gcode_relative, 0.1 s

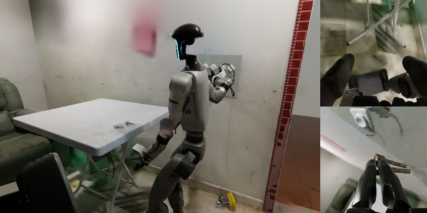R -16 -508 257, 67 -74 9, -36 -43 -83, 2. L 242 65 -173, 60 -30 -74, -23 -95 20, 72. Camera -202 890 416, 35 -90 -27, -93 -37 0

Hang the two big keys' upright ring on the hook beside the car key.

T1 G91 G1 X-12.1 Y-1.9 Z6.9 A-0.5 B-2.1 C-1.6 S0.0
